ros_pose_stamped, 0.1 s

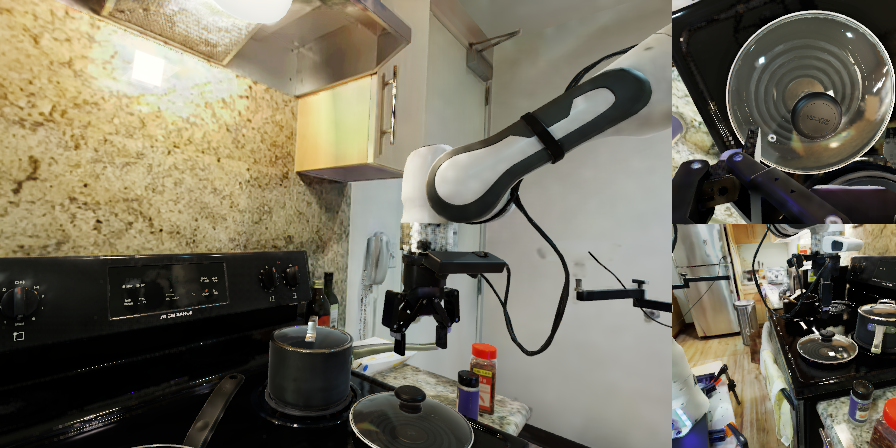R 473 -86 145, 0 0 -100, 58 82 0, 88. Camera 340 505 349, 46 -89 1, -89 -46 5
pose: {position: {x: 0.4729, y: -0.0856, z: 0.1447}, orientation: {x: -0.302, y: -0.953, z: 0.000, w: 0.002}}
gripper: {position: 0.0881}

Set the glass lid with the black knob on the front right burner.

pose: {position: {x: 0.4753, y: -0.0865, z: 0.1448}, orientation: {x: -0.303, y: -0.953, z: 0.000, w: 0.003}}
gripper: {position: 0.0882}
